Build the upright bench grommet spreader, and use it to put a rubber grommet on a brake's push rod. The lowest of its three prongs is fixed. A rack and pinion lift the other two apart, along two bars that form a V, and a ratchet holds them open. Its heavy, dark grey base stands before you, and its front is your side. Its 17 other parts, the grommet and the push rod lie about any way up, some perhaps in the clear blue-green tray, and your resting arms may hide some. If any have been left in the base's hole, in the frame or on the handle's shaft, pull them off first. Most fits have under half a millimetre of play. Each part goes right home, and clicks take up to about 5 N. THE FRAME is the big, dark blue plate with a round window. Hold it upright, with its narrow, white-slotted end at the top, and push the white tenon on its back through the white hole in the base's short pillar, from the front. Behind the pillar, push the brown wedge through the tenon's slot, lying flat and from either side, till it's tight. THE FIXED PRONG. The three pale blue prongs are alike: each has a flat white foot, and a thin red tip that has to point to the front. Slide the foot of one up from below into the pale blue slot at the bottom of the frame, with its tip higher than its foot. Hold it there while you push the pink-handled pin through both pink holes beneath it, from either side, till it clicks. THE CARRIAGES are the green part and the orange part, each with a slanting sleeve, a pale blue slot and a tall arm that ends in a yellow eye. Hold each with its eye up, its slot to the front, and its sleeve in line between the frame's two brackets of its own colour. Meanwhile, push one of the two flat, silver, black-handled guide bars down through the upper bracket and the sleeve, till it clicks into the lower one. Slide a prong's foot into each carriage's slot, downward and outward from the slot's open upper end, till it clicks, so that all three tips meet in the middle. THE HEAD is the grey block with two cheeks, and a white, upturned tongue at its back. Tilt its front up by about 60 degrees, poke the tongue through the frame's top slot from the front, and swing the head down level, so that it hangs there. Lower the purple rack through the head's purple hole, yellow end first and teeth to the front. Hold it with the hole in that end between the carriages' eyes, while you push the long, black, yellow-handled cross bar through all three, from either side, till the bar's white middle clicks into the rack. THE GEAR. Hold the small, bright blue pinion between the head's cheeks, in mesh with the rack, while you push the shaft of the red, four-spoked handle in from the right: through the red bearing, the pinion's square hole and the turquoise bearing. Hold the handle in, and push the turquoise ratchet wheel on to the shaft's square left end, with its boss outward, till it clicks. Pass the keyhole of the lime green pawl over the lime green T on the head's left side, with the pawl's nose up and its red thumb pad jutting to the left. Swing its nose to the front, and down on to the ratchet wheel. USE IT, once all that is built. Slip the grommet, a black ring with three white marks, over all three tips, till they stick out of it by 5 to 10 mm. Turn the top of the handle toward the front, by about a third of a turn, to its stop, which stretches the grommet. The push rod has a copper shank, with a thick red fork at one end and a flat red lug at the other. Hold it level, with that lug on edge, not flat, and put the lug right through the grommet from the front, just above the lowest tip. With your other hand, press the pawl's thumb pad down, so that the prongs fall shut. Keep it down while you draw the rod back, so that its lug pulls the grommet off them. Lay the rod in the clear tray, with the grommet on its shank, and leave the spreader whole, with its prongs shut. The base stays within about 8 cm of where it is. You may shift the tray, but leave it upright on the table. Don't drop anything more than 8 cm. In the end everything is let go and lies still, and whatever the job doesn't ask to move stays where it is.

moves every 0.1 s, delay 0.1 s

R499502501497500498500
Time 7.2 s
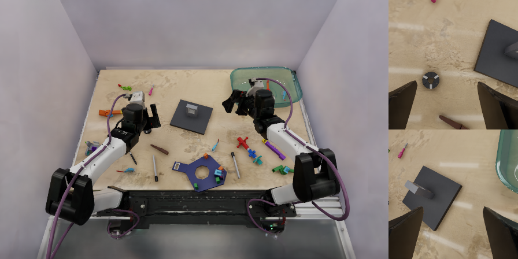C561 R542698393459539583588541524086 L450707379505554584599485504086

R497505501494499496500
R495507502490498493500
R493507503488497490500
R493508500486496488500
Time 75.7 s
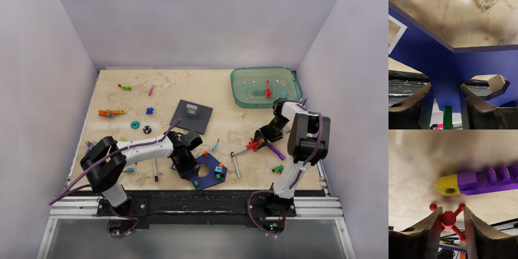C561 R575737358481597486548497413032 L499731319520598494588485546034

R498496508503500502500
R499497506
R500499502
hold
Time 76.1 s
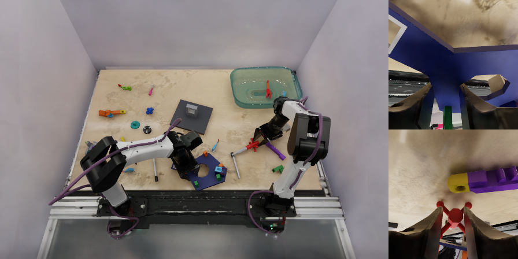C561 R575736360480597489549500413032 L499731319519598494588486546034

hold
hold
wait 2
R500501499500500500468
R500501499500500500468
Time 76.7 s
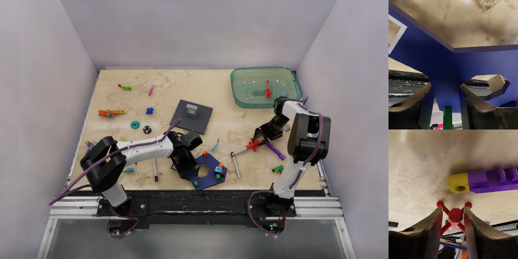C561 R575736360479597489548501413026 L499731319519598494588486546034

R500501499500500500480
R500500499499500500483
R500500499499500500483
R500500499499500500483
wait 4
R500496500
R500491502
R499490507
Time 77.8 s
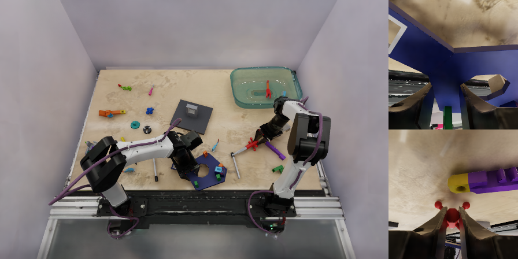C561 R575735361479597489548500412018 L499731319519598494588486546034

R498489511
R497492512
R495493511499499500490
R495495509500499497490
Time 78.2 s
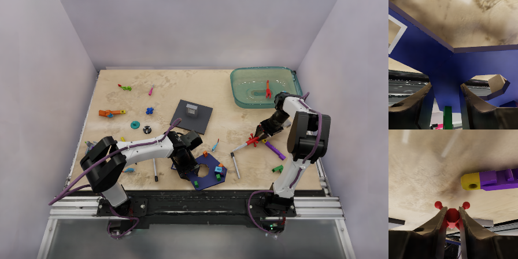C561 R576733365479597490548502412018 L499731319519598494588486546033

R495496508501499495490
R495497506503499492490
R496499505504499489490
R498500506506500487490
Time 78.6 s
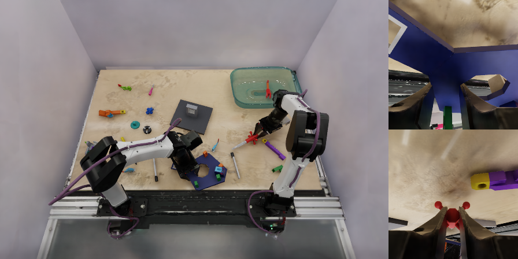C561 R575733367482598491550501413018 L499731319519598494588486546033

R500500508509500485490
R501500506508500488490
R501497505507501491490
R501498505506501494490
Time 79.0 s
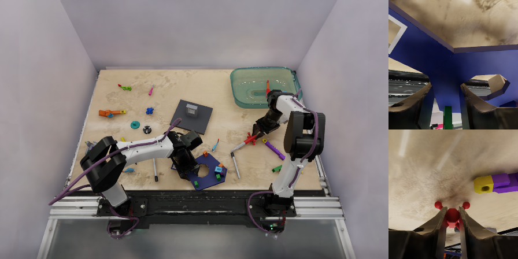C561 R574735368491599492551498414018 L499731319519598494588486546033

R501499504505501495490
R501499504505501495490
R501499505505501495490
R501499504505501495490
R501499504505501496490
R501499504505501496515
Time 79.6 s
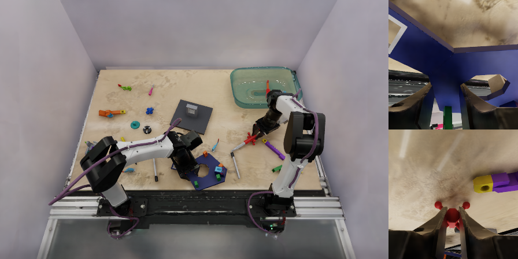C561 R574735368492599493551498414018 L499731319519598494588486546033

R501499505504501496515
R502499505503500497514
R500497502
R500497499
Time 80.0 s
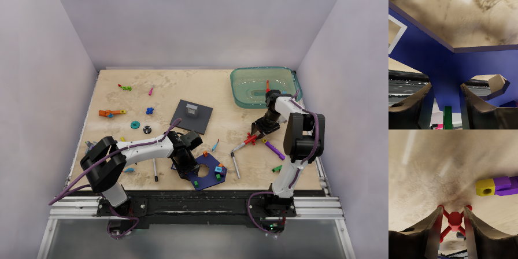C561 R575736369497600497550499413032 L499731319519598494588486546033

R499496498
R499497498
R499492498
R499487497
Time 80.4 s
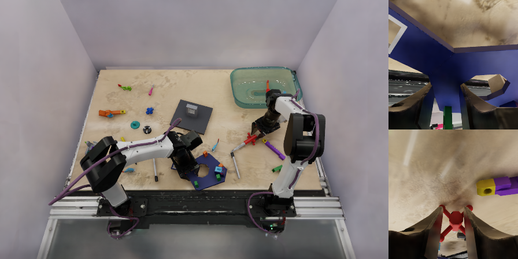C561 R575735370497600498550500413032 L499731319519598494588486546033

R500481498
R500477500
R500480502
R500487501
